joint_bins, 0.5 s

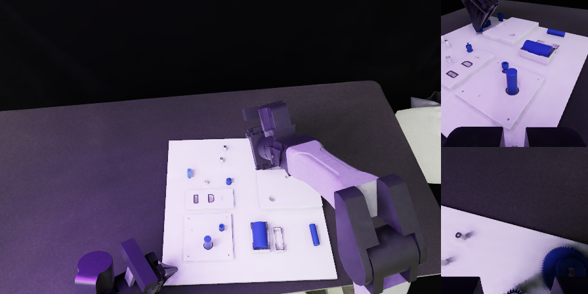R joints 11 119 84 -15 0 0, 496 -148 31, 62 14 -77, 20 -98 -1, 17. L joints -12 82 11 40 44 24, 248 89 16, 46 -81 -38, -87 -49 -2, 0. Camera 14 7 814, 57 -6 -82, -11 -99 0

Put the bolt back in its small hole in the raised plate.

128 130 124 133 126 127 14 128 128 128 128 128 128 0
